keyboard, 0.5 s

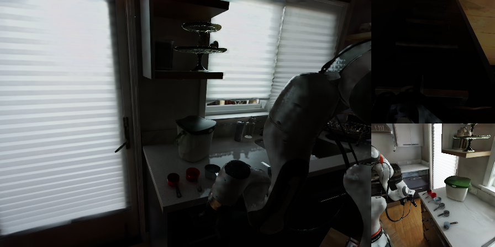R 105 587 572, -15 93 35, -91 1 -41, 88. Camera 543, 1 29 96, 100 -3 0

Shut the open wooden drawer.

esc
